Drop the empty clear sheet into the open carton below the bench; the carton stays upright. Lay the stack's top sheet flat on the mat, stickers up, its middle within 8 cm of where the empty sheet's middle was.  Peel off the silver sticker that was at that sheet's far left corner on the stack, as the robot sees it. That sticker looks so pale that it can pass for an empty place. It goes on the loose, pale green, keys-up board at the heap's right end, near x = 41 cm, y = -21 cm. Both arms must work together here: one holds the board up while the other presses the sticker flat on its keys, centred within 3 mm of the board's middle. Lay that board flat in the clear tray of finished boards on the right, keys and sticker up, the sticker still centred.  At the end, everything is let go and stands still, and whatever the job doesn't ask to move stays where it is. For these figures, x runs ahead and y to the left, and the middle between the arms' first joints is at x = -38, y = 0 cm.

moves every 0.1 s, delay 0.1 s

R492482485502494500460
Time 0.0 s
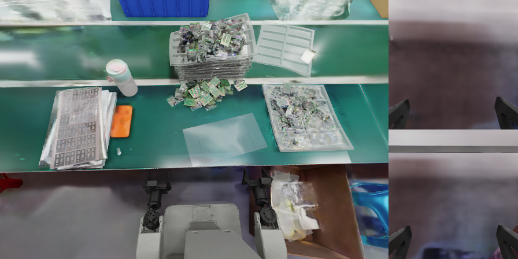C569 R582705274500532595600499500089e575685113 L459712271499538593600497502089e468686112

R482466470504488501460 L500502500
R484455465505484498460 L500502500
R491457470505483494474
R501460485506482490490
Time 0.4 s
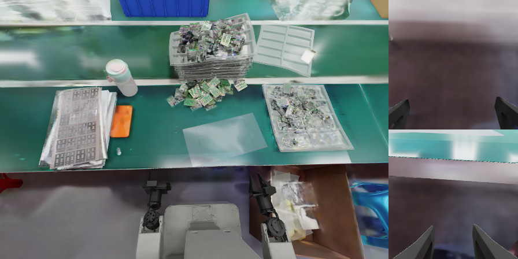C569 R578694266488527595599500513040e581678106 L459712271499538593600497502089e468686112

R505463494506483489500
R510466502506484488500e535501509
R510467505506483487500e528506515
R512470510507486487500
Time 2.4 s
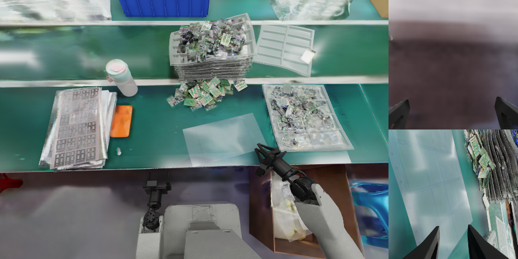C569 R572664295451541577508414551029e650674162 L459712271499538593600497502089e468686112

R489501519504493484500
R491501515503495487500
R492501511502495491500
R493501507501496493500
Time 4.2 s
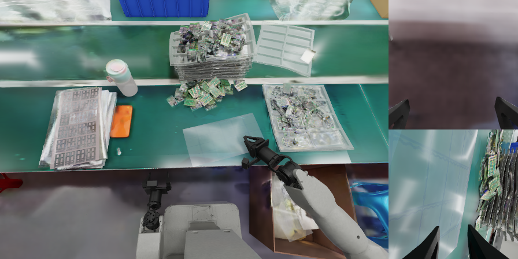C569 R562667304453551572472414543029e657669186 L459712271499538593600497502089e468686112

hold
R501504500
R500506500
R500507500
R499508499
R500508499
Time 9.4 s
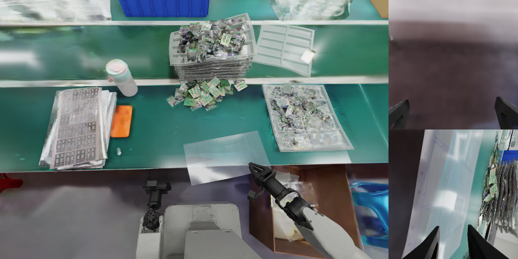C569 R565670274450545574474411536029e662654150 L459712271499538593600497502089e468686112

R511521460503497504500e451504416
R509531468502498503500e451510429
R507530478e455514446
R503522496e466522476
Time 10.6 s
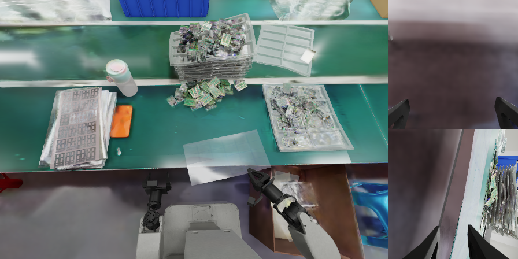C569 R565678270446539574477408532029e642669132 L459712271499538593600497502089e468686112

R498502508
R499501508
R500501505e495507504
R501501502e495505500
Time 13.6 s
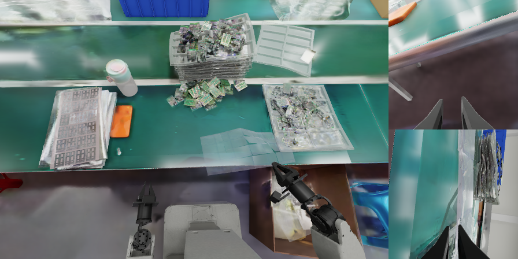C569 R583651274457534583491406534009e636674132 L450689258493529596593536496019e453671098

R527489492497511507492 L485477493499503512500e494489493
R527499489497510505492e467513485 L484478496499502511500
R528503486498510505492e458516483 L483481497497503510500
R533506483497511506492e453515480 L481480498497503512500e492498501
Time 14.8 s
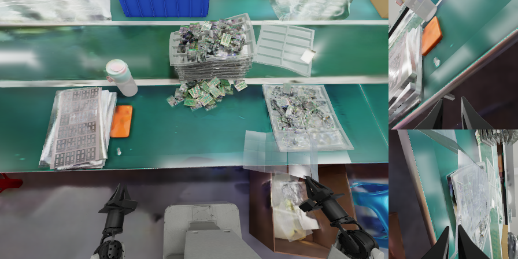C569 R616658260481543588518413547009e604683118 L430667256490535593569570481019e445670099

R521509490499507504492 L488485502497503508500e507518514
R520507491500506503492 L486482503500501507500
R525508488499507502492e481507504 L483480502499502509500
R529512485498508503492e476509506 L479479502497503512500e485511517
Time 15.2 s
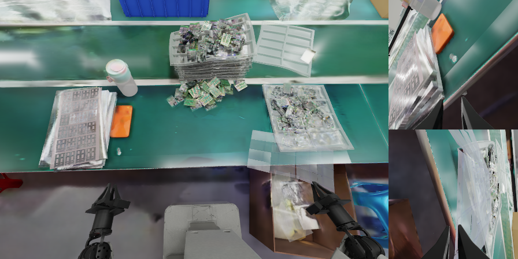C569 R626663255488548587525417549009e596685117 L423660256488538592559577476019e442675104

R521510491499506503492 L488485503497503508500e500518519
R521507492500506502492 L485483505500501507500
R526509489499507502492e490504504 L480483505498502509500
R530512485498508502492e488505505 L474482506496503512500e474509524
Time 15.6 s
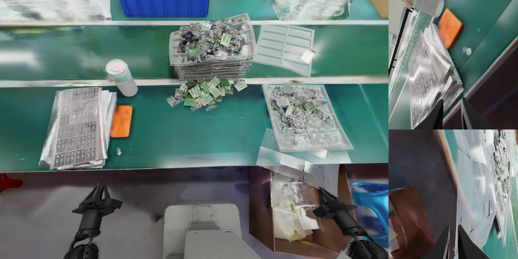C569 R635669250494552585532420551009e590687118 L416654256486540591548583471019e437679110

R521509490499506502492 L484487506497503508500e488516526
R520507492500506502492 L480487511498501506500
R525509489499507502492 L474490513496502507500
R531513486498508502492 L467489516495502511500e461499529
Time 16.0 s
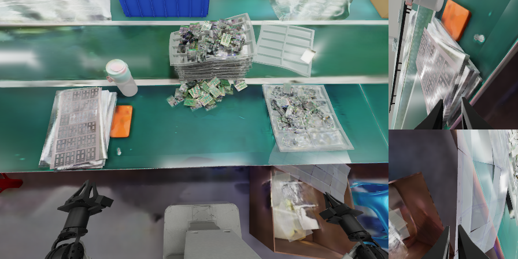C569 R645674245499555583539423551009e587688119 L408650258484544588537586464019e428681117

R522509490498506502492e497504506 L479491512496502508500e477504525
R521508490498506502492e497505507 L480494515497502505500
R526509490499507502492 L475497518496502504500
R531511487499508502492 L467499521494501506500
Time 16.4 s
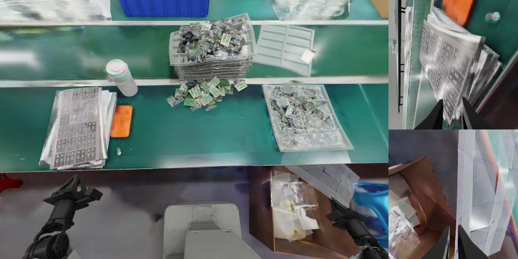C569 R654680240504560580545428552009e587689120 L398648263482548586528586457019e417681126

R524509490499507502492 L478496516497501505500
R522507491499506501491 L480497515496502505500e478494518
R526509489498507501492 L475500517495501504500e476492520
R532512486497508502492e506503505 L467499521495500505500
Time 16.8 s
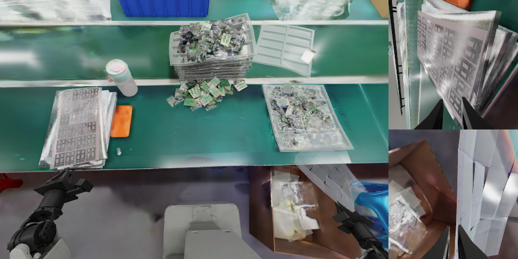C569 R664685235509564577552432551009e588689120 L388649269480553582521584451019e405677132

R524509490498506501492e503504507 L478497516497501505500
R522507493500506501492 L480498515496502504500
R525508492500507501492 L476500517495502504500
R532512488498508502492 L468500521494501505500
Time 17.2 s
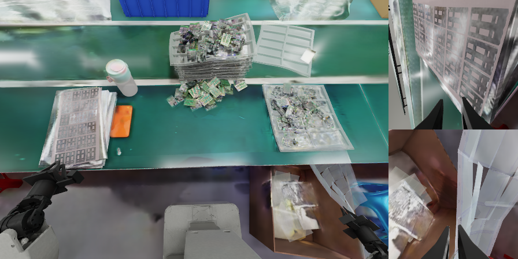C569 R674691229513569572559436550009e590690122 L378649275478557579516582445019e396672138

R525507491499506501492 L479497516496501505500
R512499499 L479500516496501504500
R503495503 L474503517496501504500
R501494504 L469505519495501504500
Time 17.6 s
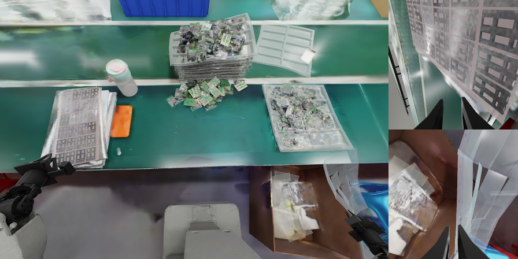C569 R681696225516571568563439548009e593690122 L368650282476561576511579440019e388666144

R501495504e498505507 L479499514497501503500
R501495503e498505507 L484500512
R500497503 L486504510
L485508508499500501500
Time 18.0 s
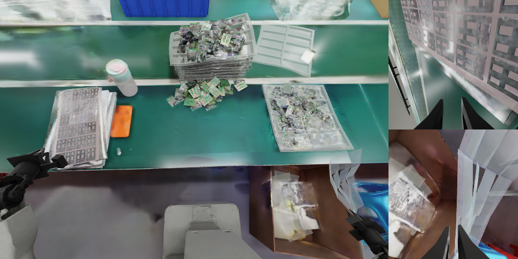C569 R682694227517570570563438546009e592691124 L359651287474563574507577437019e383662149

L487505506
L491502506
L492500506
L493502505
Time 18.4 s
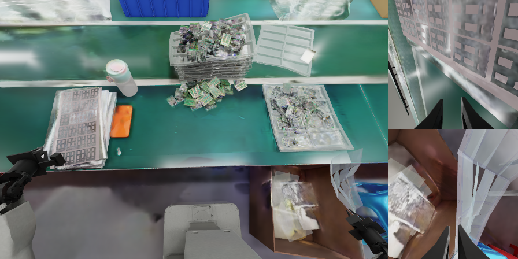C569 R682694227517570570563438546009e592691124 L355654289474563573507577436019e382662150

L494501505
L494501504
L494501504
L496500503
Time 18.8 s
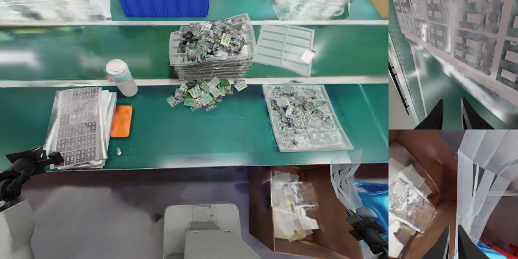C569 R681694227517570570563438546009e592691124 L352655290474563573507577436019e382661151

L499499502
L500498502
L500498502
hold
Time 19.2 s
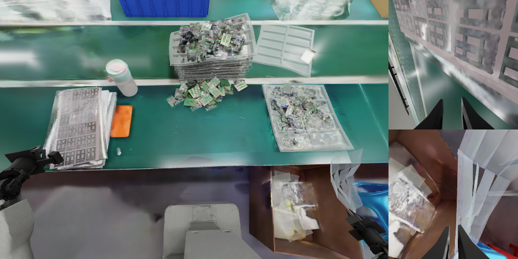C569 R681694227517570570563438546009e592691124 L351655290473563573507577436019e381661151

hold
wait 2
R498502486496500501492
R495504472493500502492
R495505466492501502492
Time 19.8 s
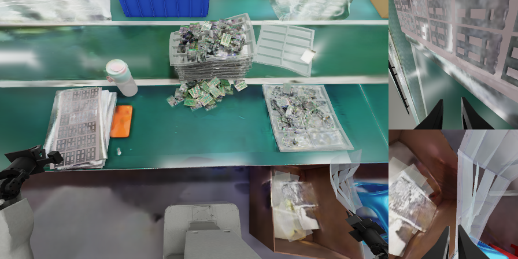C569 R681694224516572568563440548009e591690123 L351655291473563573507577436019e381661151

R495506470494501501492
R495504478495500501492e489498495
R496502488e491504504
R498501493499500501492
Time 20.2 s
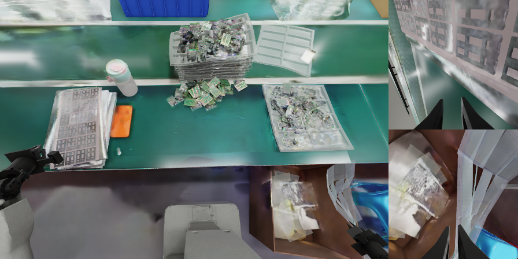C569 R679696212515578561565446554009e588687117 L351655291474563573507577436019e381661151

R498500494499500501492
R498501491
R498501490498501500492e494502502
R498502490e494503503
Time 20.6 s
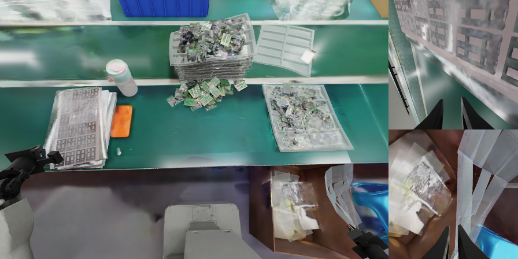C569 R679697210515579559565447555009e587687117 L351655291474563573507577436019e381661151

R498501494499500501492
R498501495499500501492
R499501494
R500500496
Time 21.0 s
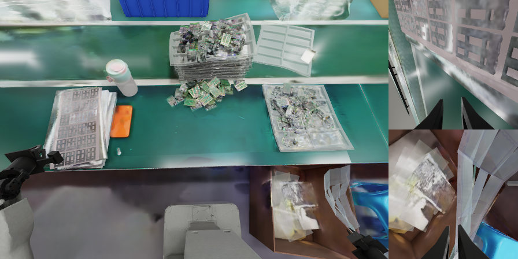C569 R678697207515580558566449555009e585688117 L351655291474563573507577436019e381661151

hold
hold
hold
hold
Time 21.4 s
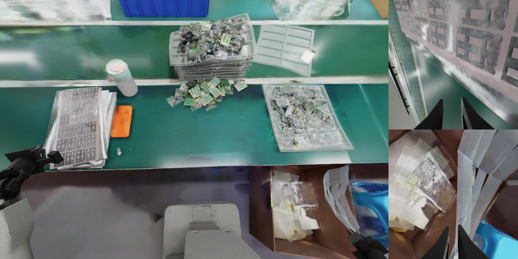C569 R678697206515581557566449555009e584687117 L351655291474563573507577436019e381661151

R500500500499500500540 L501503499
R500500500499500500540 L502506499
R500500500500500500533 L502507498499499500500
R500500500500500500513 L501507498
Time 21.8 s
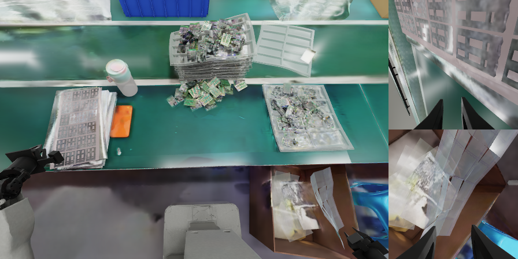C569 R678697206515581557566449556042e584687117 L352655291474563573507577437019e381661151

L501508498
L501508498
Re499504505 L501509498
Re499504505 L500508498
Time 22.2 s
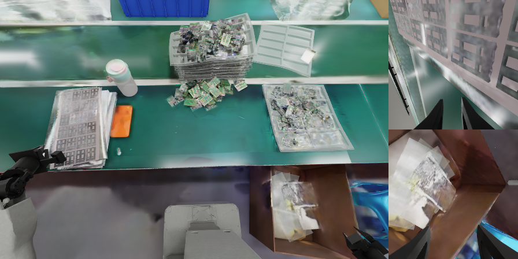C569 R678697206515581557566449556049e584687117 L352657291473563573507577436019e382661151

L500508498
L500509498
L500510498
L500508498
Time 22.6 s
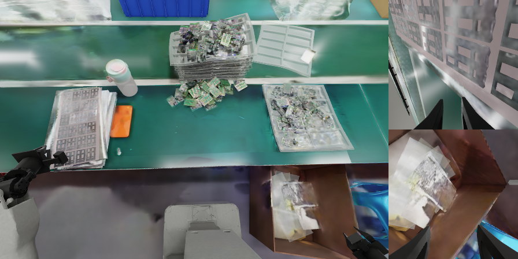C569 R678697206515581557566449556049e584688118 L353659291473563573507577436019e382662151

L499508497
L499509498
L499509498
L499510498
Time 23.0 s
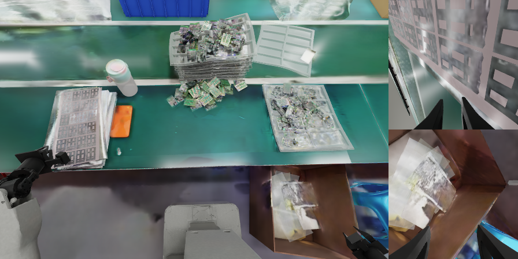C569 R678697206514581557566449556049e584688118 L353661291473562573507577437019e383663150

L499511497
L500512497
L500514497
L500500500500500500500
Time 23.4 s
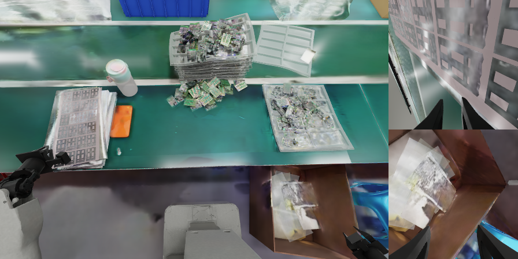C569 R678697206515581557566449556049e584688118 L352661292473561574506578438019e383663150

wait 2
L500503499
L500507498
L500511498
L509511500
L518510502
L527509503
